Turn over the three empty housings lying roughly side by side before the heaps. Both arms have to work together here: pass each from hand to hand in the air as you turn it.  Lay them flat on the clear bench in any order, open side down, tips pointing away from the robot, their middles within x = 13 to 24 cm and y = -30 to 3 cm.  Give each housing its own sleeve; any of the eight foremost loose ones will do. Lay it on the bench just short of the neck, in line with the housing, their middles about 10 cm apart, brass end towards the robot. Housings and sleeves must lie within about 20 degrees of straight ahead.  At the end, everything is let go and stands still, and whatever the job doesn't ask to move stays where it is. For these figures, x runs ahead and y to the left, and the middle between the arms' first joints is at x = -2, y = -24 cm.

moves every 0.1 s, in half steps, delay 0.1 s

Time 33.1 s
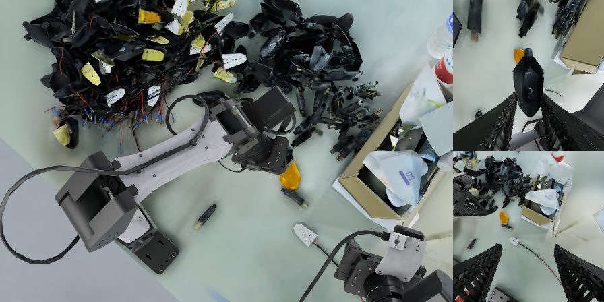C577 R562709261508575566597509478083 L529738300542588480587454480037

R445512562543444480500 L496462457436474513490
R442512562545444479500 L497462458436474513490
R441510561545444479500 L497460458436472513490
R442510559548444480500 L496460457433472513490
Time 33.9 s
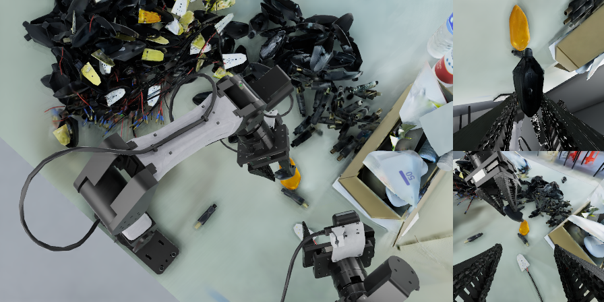C577 R545725275475551582595497530083 L531731294548571449588460527037

R440514553545446482500 L503452462433474513490
R442510552543450483500 L503452462435474511490
R459494538537464485500 L499458467448480511490
R465488539531474488500 L497466471456484512490
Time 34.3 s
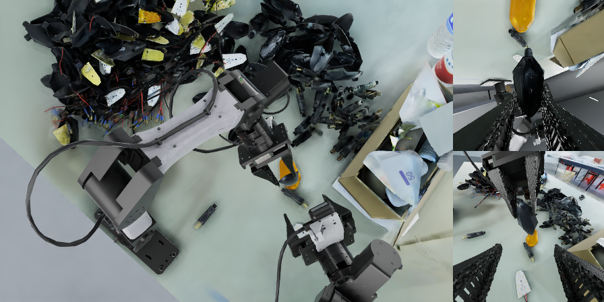C577 R538731280462544581588490547083 L533727292553561441585467542037

R469486538528480490500 L494472474462488513490
R469494535521482494500 L493476475466490512490
R473500530514488499500 L491482476470494511490
R479494528510494500500 L490484478473496511490
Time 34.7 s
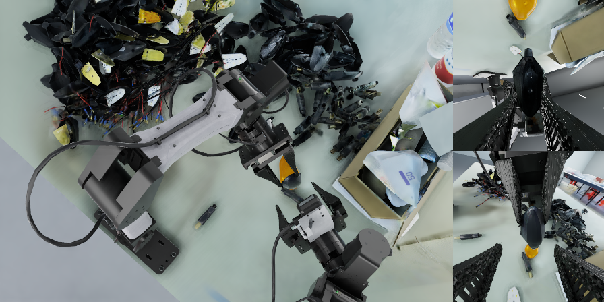C577 R534731286457539582583481552083 L533725291555557439583471548037

R480496524508496501500 L489488480476496512490
R486500521506500501500 L489488480479496512490
R492502519 L488488482479496512490
R492504519 L489490483480498511490
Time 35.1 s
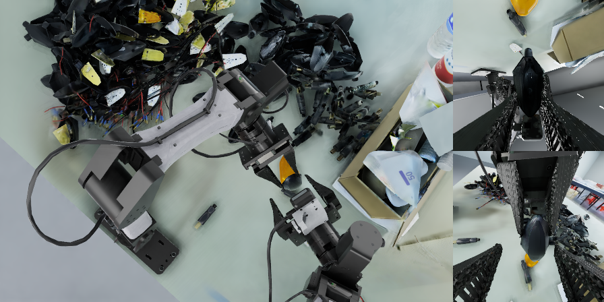C577 R532731289455536582582480554083 L533725290555555437583475550037

R492504519 L489492486486498508490
R493504516 L492494491492500506490
R496502511 L496492495
R498498507 L499494498
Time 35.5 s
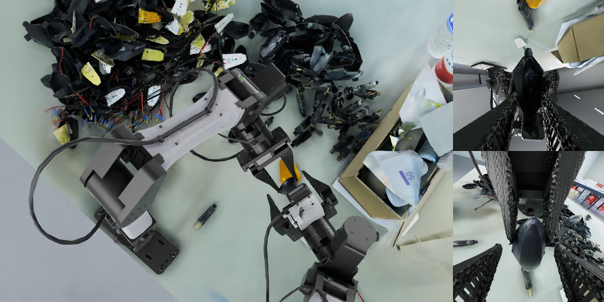C577 R531732291455537582582480554083 L532724288553553434583481552037

R498498504 L501494502
R498500504
R497500503
hold
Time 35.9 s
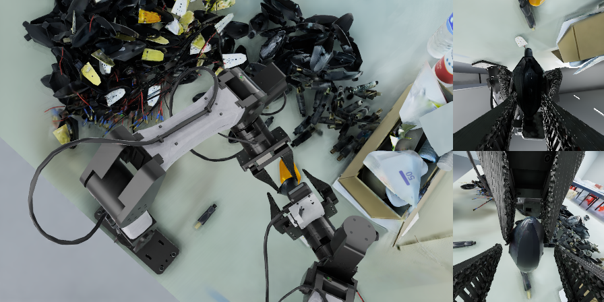C577 R531732291456536582582480553083 L532724288553553434583481552037

hold
hold
hold
hold
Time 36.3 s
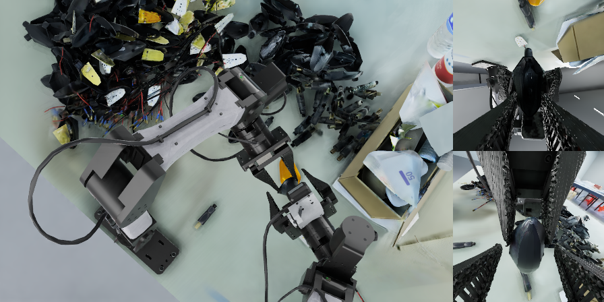C577 R531732291456535583583480553083 L532724288553553434583481552037

R500502500500498500493
R500502500500498500493
R500500500500498500486
R499498498502498499486
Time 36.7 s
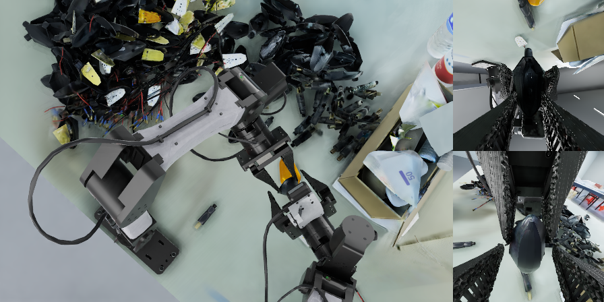C577 R531733291456536582583480553068 L532724288553553434583481552037

R499496498502498499486
R499496498502498499486
R500496500502500499486
R500496500501500502486
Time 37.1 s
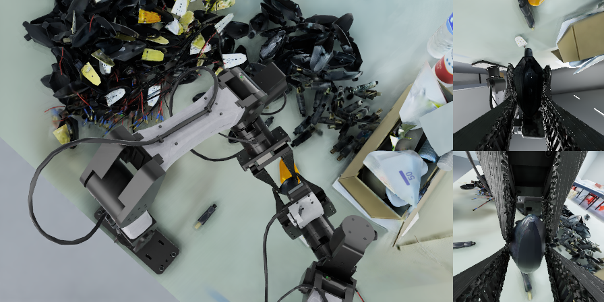C577 R531732291456536582583480553050 L532723288553553434583480552037

R500496500500500500486
R500496500502500499486
R500496500502500499493
R500496500500500500493
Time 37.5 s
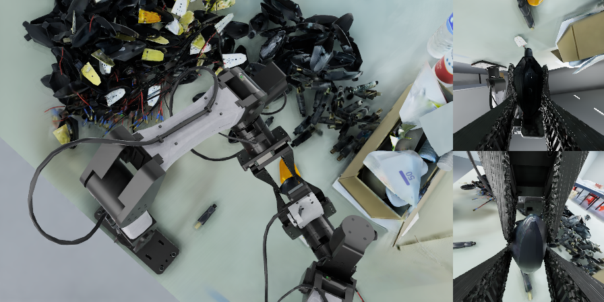C577 R531732291456536582583480553049 L532723288553553434583480552037

R500498500500500500493 L499502498500500500524
L499502498500500500524
L499502498500500500515
hold
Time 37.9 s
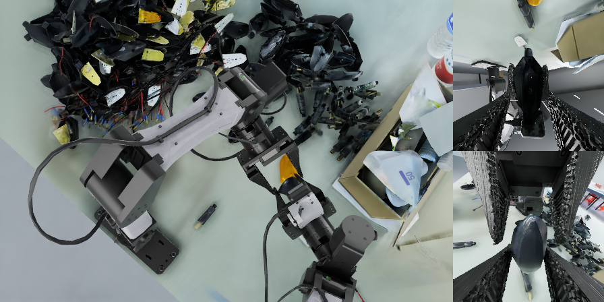C577 R531732291456536582583480553049 L532723288553553434583480552060

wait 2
L495506507
L490508513
R503496495 L481516528504502502500
R507494489 L473522537508504504500
R505496483491506502490 L469528538519510505500
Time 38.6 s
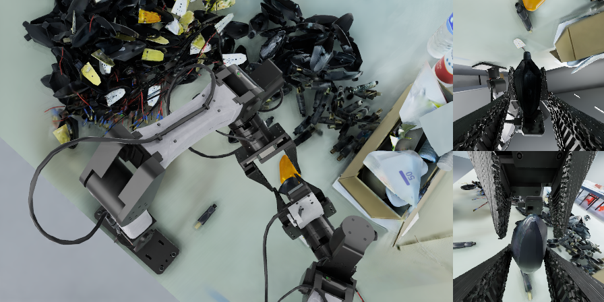C577 R531732291456536582583480553049 L530725292554554435583478551060

R505500478485510504490 L469528535532516505500
R501510482474518506490 L470528529542520505500
R500522490463528509490 L470530529548522505500
R496530495455536511490 L468528531552522507500
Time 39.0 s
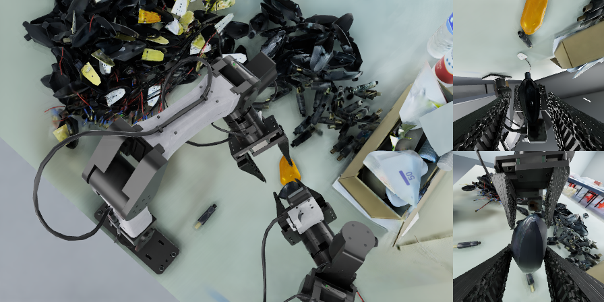C577 R530731288460541582585484550049 L527729296549564441587471541060

R497528500450540512490 L469524535557522503500
R504524499450544512490 L472520538560524501500
R509524498449546510490 L472522538561524499500
R507528497449548510490 L470528537561524502500
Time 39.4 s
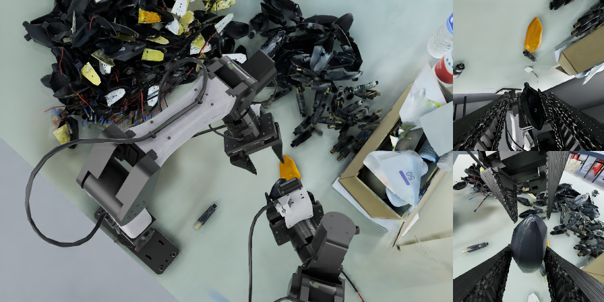C577 R526733288468556576592498539049 L523732301543578454590464523060

R506530495449548510490 L472534535559524504500
R507534492446548510490 L475532539561524502500
R507538492445548508490 L476530540562526501500
R507540489445548508490 L479528540564526503500
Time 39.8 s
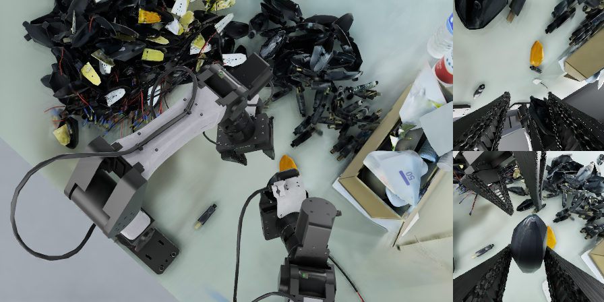C577 R524735288479573565597511520049 L518736305538589473592461502060

R504538486445548508490 L481526543565526501500
R503538485447548507490 L482524545565524501500
R503538485445546506490 L483522549564524500500
R501538482445546506490 L483520552566524498500
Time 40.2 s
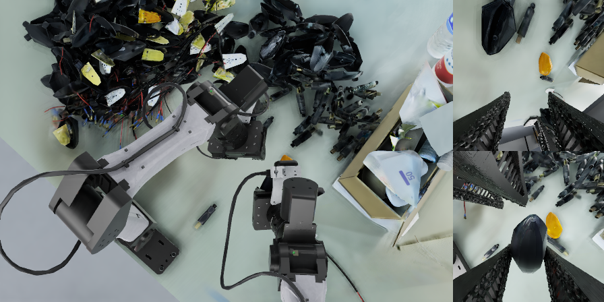C577 R522739288485585550598518498049 L513741308534594491592465482060

R502536480445546506490 L487518554567524500500
R500536477444544504490 L487516554568524499500
R499534473444544504490 L491512556568524499500
R497536471444542504490 L491508559570524498500
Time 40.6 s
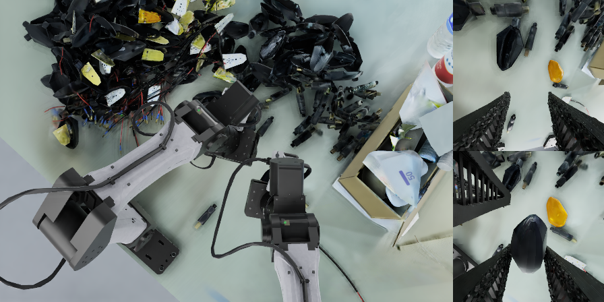C577 R520741289487594532595521476049 L509745312534593511588472462060

R496536467443542502490 L493506562570524498500
R495534468443540502490 L495502561570522498500
R492534465442540501490 L496500562570522495500
R493532462440540502490 L499494562570522495500
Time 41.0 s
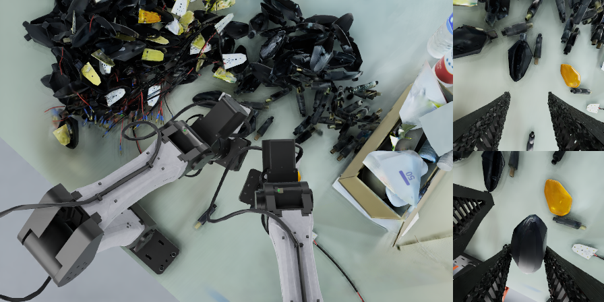C577 R518744289488598513588517456049 L505750315536589529583484446060

R490532459438540503490 L499490562569520493500
R490536459444536504490 L504482559561516492500
R490542459447532504490 L506476555553510493500
R493550459457522504490 L510470551541504493500
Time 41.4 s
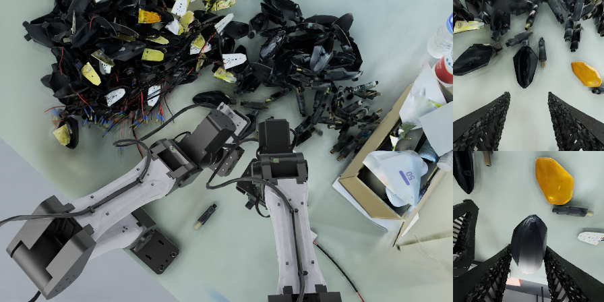C577 R517748289486599498581510442049 L504752318540582541576495436060

R496552467467516501490 L510470544531500493500
R500548472474512500490 L507472538525496493500
R501540473479508499490 L505476532521496494500
R503544475480506501490 L503480529518494493500
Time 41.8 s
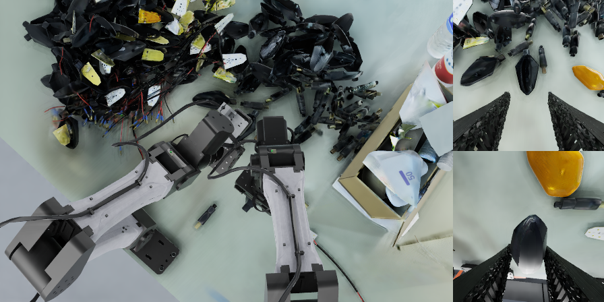C577 R517753288485598491578506438049 L505751320542579545575498433060

R504544476482506499490 L501482527516494495500
R504548476483504498490 L502482524513494494500
R503550475483504498490 L504484517511496494500
R504546476484504500490 L503488510507498497500
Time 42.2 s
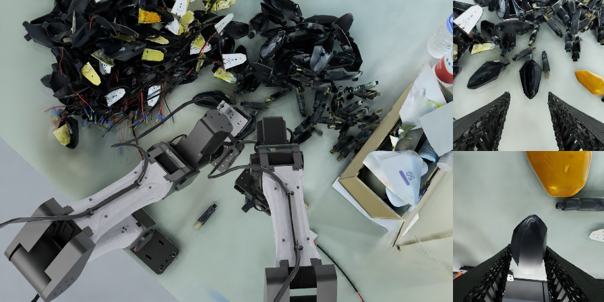C577 R517755288485598490578506437049 L505749323542575551576501435060

R504544476484504500490 L501496504
R502542478484504500490
R502540478483504498490
R503536475483504498490 L500504497
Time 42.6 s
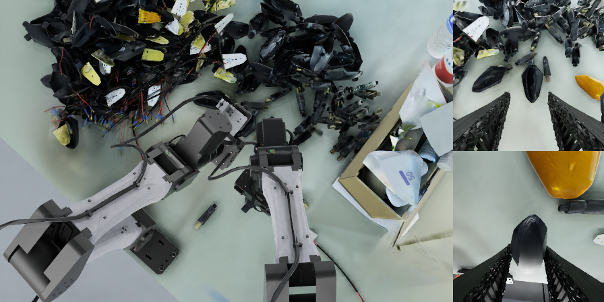C577 R517757288485598491578506437049 L506748324543574552576501435060

R503532475483504498490
R504530473483504498490
R504530473483504498490
R504530473483504498490
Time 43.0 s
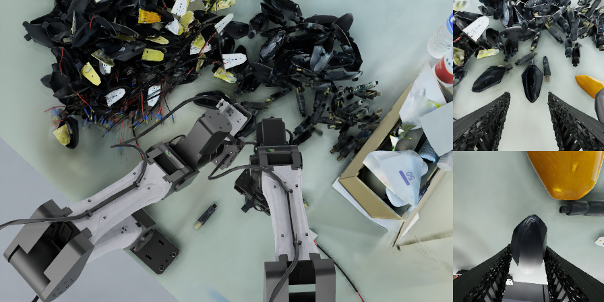C577 R517759287485598489578505437049 L506748324543574552576501435060

R503526475486504498490
R502514480489502499490
R501504489
R501498494
